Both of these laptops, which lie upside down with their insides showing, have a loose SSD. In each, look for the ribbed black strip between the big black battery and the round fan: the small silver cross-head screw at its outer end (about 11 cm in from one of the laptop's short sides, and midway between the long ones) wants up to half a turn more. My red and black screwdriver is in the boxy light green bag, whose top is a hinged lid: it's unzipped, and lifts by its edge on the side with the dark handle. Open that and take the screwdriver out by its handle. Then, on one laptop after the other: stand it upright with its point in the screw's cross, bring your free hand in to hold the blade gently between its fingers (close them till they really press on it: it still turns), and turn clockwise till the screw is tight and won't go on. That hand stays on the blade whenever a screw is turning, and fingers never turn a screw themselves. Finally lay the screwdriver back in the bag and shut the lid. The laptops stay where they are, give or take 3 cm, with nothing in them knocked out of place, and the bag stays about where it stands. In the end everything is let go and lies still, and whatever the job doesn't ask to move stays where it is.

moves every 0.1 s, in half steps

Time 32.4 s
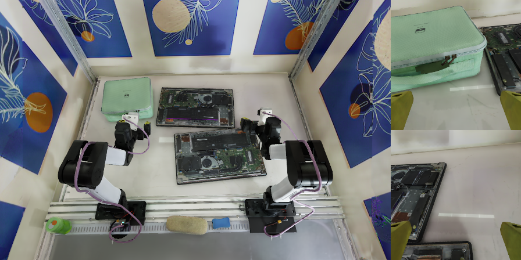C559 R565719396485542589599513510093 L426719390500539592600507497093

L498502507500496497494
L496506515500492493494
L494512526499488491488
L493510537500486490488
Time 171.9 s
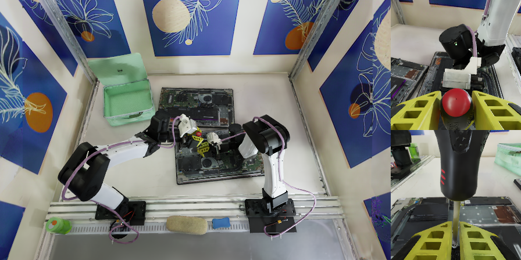C559 R496727356402515490490503599005 L503697358593533518521493402031

L494496502
L494496499
L496498498
L496498498
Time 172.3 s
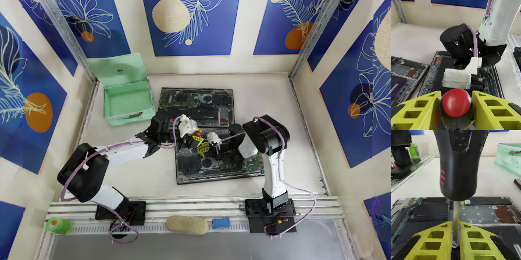C559 R496727355402515490490503599005 L503697357592534519522493403031

L498496497
L498498497
L498498497
hold
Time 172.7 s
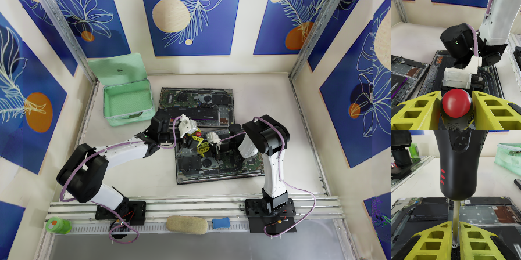C559 R496727355402515490490503599005 L503697357592534519523493403031

hold
hold
hold
R502496499500500500530 L500492500
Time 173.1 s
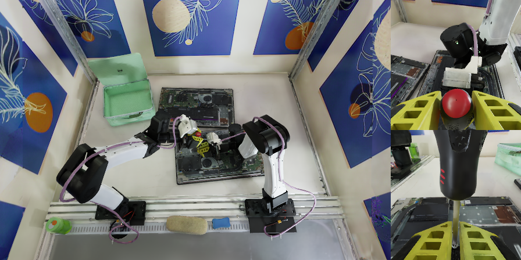C559 R496728355402515490490505599011 L503697357592534519523493403031

R504494499500500500530 L500488500
R522470504504498502517 L502468499
R539446509509498506500 L504446499
R555428512509498506500 L506422501
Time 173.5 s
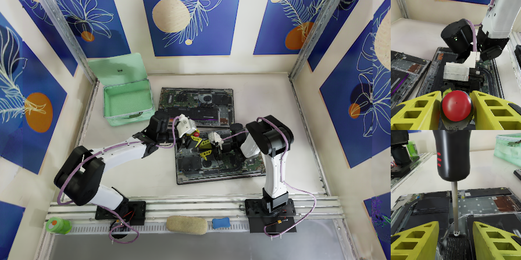C559 R500728356402519492493509599034 L501696357590538520525492404031

R560416508511494509500 L511400502505504494490
R551420505507504500500 L497390517508502494490
R544430505503514490500 L482390530512496496490
R531440509501520487500 L463406547516490501490
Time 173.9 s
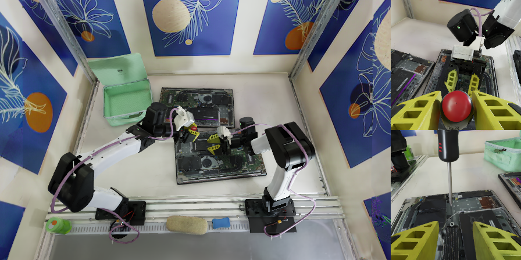C559 R508718358402522498500508600034 L498686360589540523529490405031

R528456514499526486500 L450424551516488505490
R524470520498528484500 L446436554519486509490
R524470522498530484500 L444440556520486510490
R523464528499532486500 L445438557520486510490
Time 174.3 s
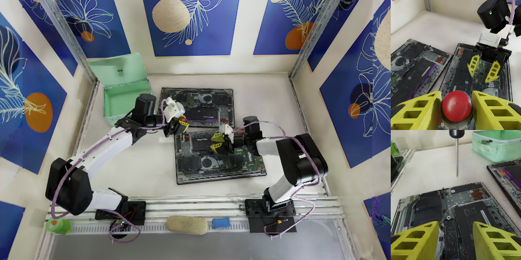C559 R512716360406533509513510599034 L486683367582547533541493409031

R524460530499534488500 L444434558521488509490
R519464526501526494500 L466436545521494505490
R517464527501528494500 L464442546520494507490
R518460529501530494500 L462446550519492509490
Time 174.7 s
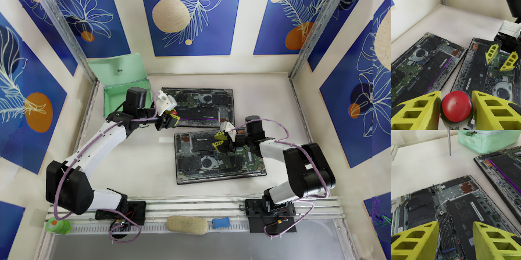C559 R515715362411541520527512595034 L477680373575552540549498413031

R521452532504534495500 L447444563520488510490
R514452527506526498500 L466450555520492507490
R513454528506528498500 L467460556517494510490
R516454528506530498500 L462470560514494512490
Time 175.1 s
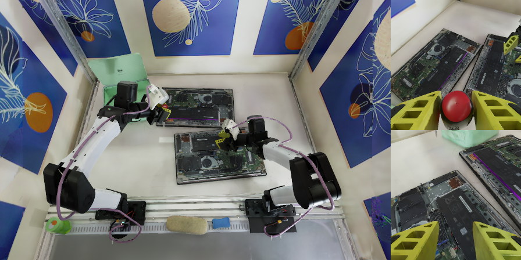C559 R519714364418548531541512590034 L468677379568556548556504417031

R516446533508534497500 L445468574512488513490
R508444529510526500500 L460466561513492511490
R510444530511526502500 L464468559513494511490
R511440536511530502500 L460472561512496513490
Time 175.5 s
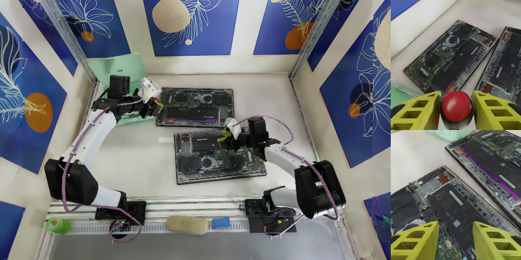C559 R522713366426554540553512584034 L459676386559561553562508422031

R514430539514534502500 L445474574512492516490
R507428537518526504500 L460474564511494512490
R508422541519528506500 L461478563511496512490
R509418546519532506500 L457480563509496513490
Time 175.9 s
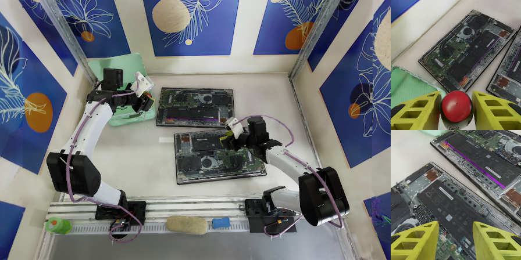C559 R526713367435559548564510576034 L450676393551566556567511426031

R511410549521536505500 L444480576509494516490
R505408548523530508500 L460480564511496512490
R508408549524532510500 L460486561509498513490
R511410549524534510500 L457488563508498514490
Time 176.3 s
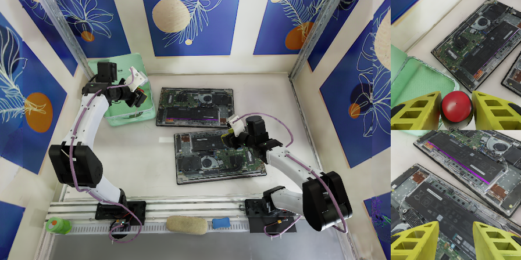C559 R529712369445562556574506567034 L441677399542570557570515430031

R512404551524538510500 L443488578507496517490
R505402548527530513500 L457488566509498513490
R508400549529532513500 L457494563507498512490
R511402549529534513500 L454496566505500514490
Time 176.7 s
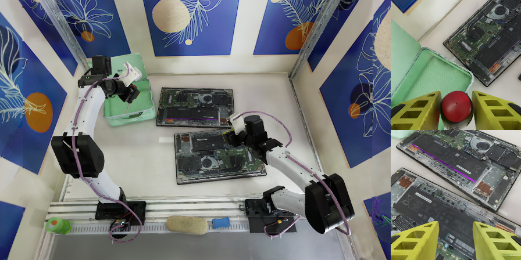C559 R532710372455563563582502557034 L432678406534574557572519433031

R514396549529538513500 L442494580505498516490
R507396547529530516500 L455496565507500512490
R501402542529522516500 L456508559502500513490
R496410535527514517500 L455516557501500514490
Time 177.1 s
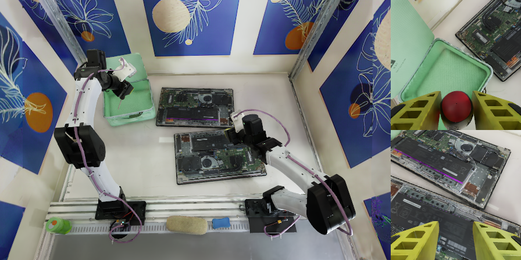C559 R534708374465563569588498547034 L423680413527578556573522435031

R490412530526510518500 L451516568502500516490
R485412531527506520500 L454542556495502511490
R484410532527506520500 L463562541486504505490
R484418529526504518500 L475568533484506502490
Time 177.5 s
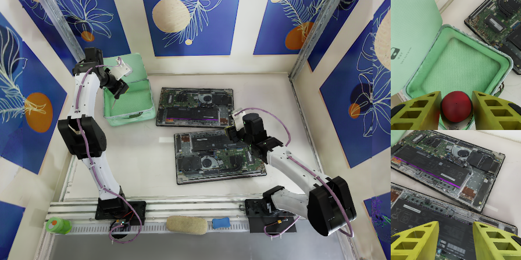C559 R534703375465560572590499544034 L414688417522583551574520435031

R486438522522502514500 L484572529484506499490
R490462517514500509500 L492568523486506498490
R494478512509500506500 L496558522490506497490
R496486508507500502500 L496546525493506498490
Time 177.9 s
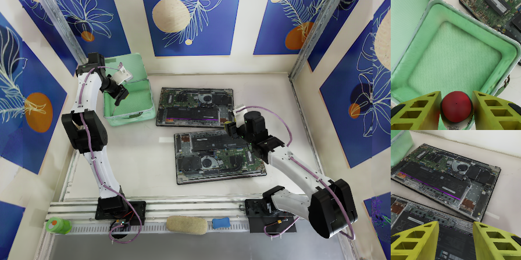C559 R533698377463554576590500543034 L412699417522589540574512433031

R496492505 L497534527499506498490
R500498503 L500528530503506500490
L504524529506506498490
L505526531506506498490
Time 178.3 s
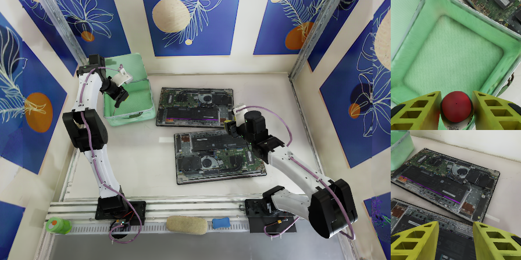C559 R533696378463552577590500543034 L411701417522590538574510433031

R502504499 L505532531506506498490
R502506499 L505538531506506498490
R500506500 L504542532506506498490
R502504499 L503542535509506499490
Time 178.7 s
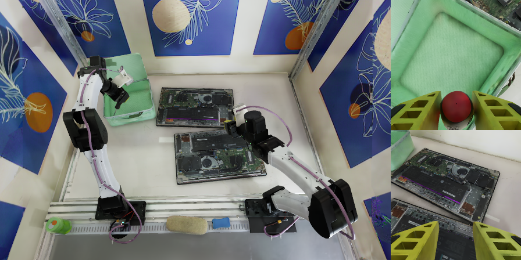C559 R533696378463552577590500543034 L411704416522590537573509433031

R502504499 L504534536509506499490
R502504499 L503528535509506499490
R500504500 L504518536509506499490
R500504500 L505518534509506499490
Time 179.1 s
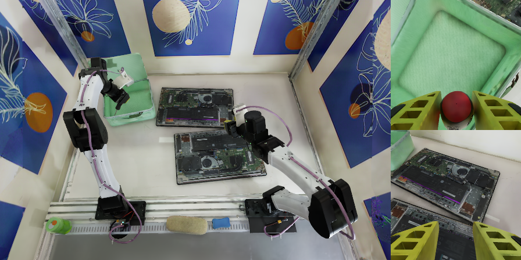C559 R533696378463552577590500543034 L411706417522590537573509432031

R500504500 L505518534509504499490
R500504500 L505518534509504499490
R500504500 L504514529509504499490
R500504500 L506506522506504498490
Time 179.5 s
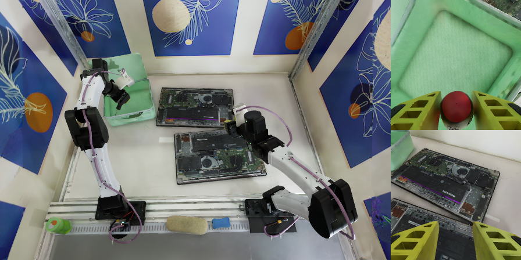C559 R533696378463552577590500543034 L410709419522590538573511432031

R500504500 L508494514506504498490
L509490509505504496490
L507486507505502496490
L508488504
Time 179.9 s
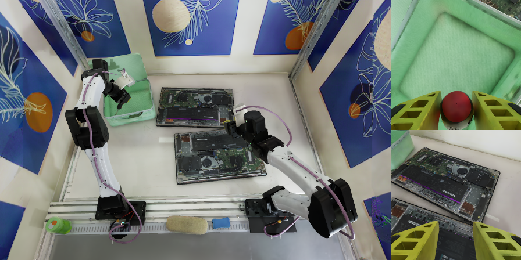C559 R533697378463552577590500543034 L411709420523589539572511432031

L505490504
L504490502
L501492502
L500494500
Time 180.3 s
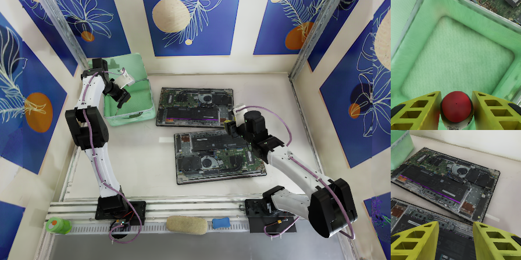C559 R533697378463552577590500543034 L411709421524589540572511431031

hold
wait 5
L511516512500500500507
L522534526
L527554537
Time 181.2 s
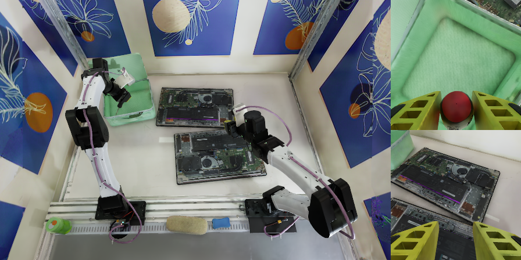C559 R533697378463552577590500543034 L412709422524588541572512431031

L530576545
L526586543
L517584537
L505568524496494501500
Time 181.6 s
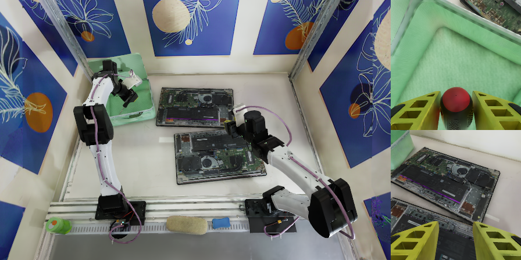C559 R533697378463552577590500543034 L417718429526587542570513430032

L499570516494494502500
L495568511492494503500
L496566508492494503500
L496566505492496503500
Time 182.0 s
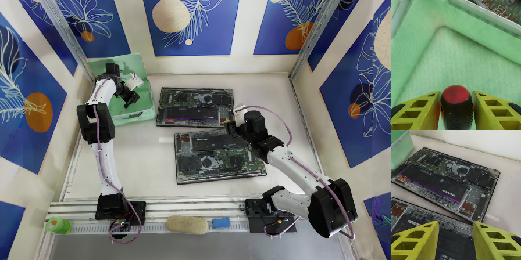C559 R533697378463552577590500543034 L417723431526587542571513431032

L497562502492496503500
L496562501492496503500
L496558498492496503500
L498560497491496504500
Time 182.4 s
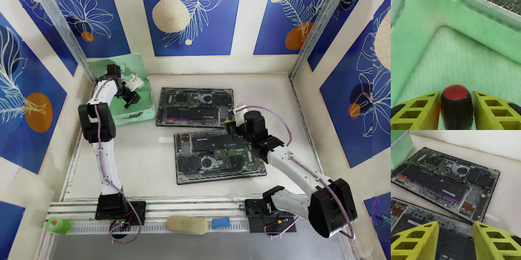C559 R533697378463552577590500543034 L417725432526587543571513431032

L496560495491496504500
L495562494491496504500
L495560494491496504500
L496558491491496504500
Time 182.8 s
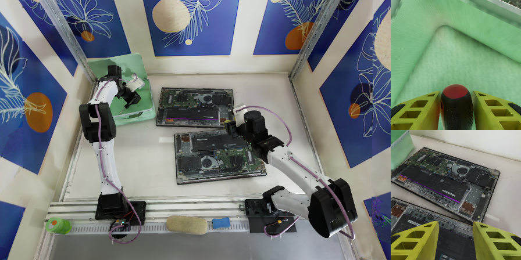C559 R533697378463552577590500543034 L417727433526586543571513431032

L495556489491496504500
L496554488491496504500
L496554488491498504500
L495552486488498504500
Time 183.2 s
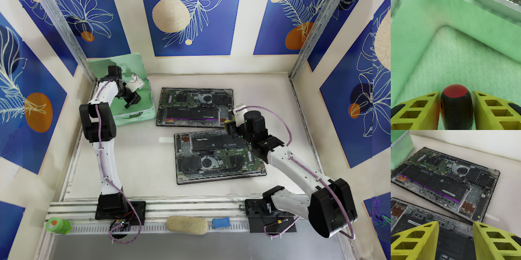C559 R533697378463552577590500543034 L417728434526586544572514431032

L495552486488498504500
L497548485488498504500
L497536485491498504500
L499518488494498502500
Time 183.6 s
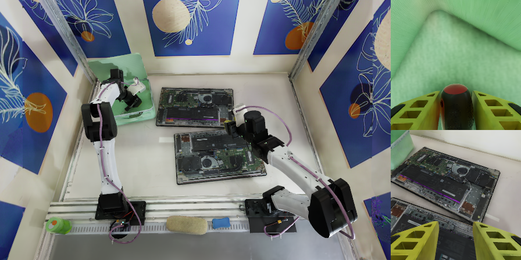C559 R533697378463552577590500543034 L417734432524589540572512431031

L499502496
L501494502
L501492502
L501492502
L501494502
L501494502
L501494502
L501494502
L501494502
L501494502
L501494502
L501494502
L501494502
L501494502
L501494502
L501494502
L501494502
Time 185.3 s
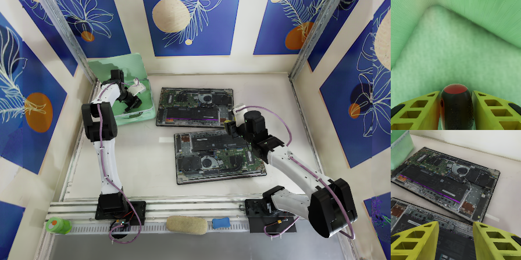C559 R533697378463552577590500543034 L417735432523589539572511432031

L501492502502500499517
L498488501502500499517
L499478498500500500511
L499468498
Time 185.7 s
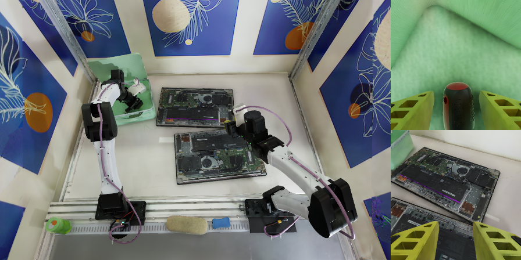C559 R533697378463552577590500543034 L417734431523589539572511432047

L497452492504500499500
L496438488507500500500
L489410471518500501500
L481384457527500500500
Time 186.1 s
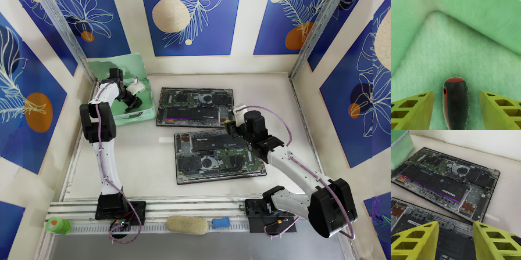C559 R533697378463552577590500543034 L417731430523589540572511432047

L474366457537502500494
L470358475547502500494
L464366499544488500488
L467376516540476498488
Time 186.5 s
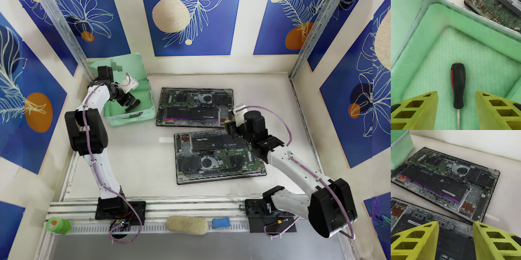C559 R533697378463552577590500543034 L415710423522581555574523437036

L472382533537466493488
L470388534533458488488
L469388532532454486488
L468380534534452485488
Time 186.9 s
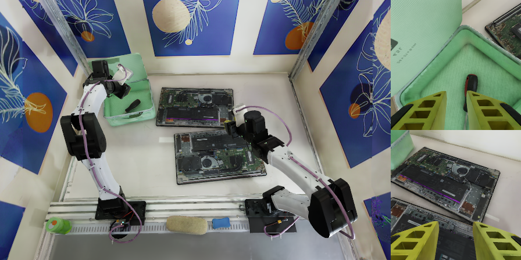C559 R533697378463552577590500543034 L412698426515573567586524454018

L464368536538452485489
L464356539543452484491
L466344542547454483494
L469340542549456482495
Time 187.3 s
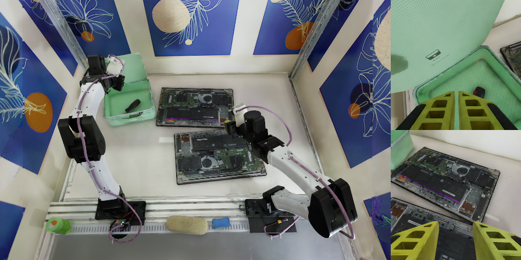C559 R533697378463552577590500543034 L409686431506564576595519476001

L471338541550458481500
L470340537552458480500
L469342532552460477500
L470340530554460476500
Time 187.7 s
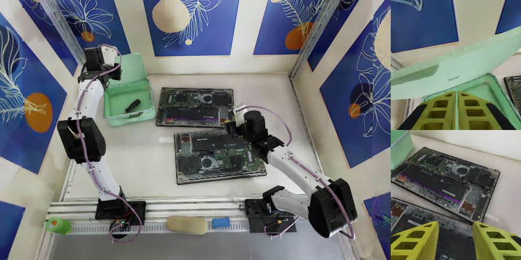C559 R533697378463552577590500543034 L406673436498553585599510496000

L470346537552464477504
L472354543550468481500
L474388556541478488500
L475434565528484494500
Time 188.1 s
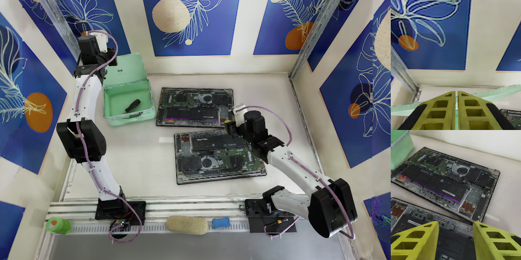C559 R533697378463552577590500543034 L404655441491536593600500509000

L478484568516490498500
L479512550507492500500
L482510540506492501500
L485492533507494502500
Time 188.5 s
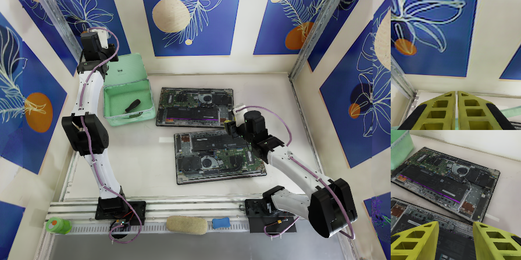C559 R533697378463552577590500543034 L403657449491535593599499511000

L485480533510494503500
L485490531507494502500
L486504528504494502500
L486512528501494502500
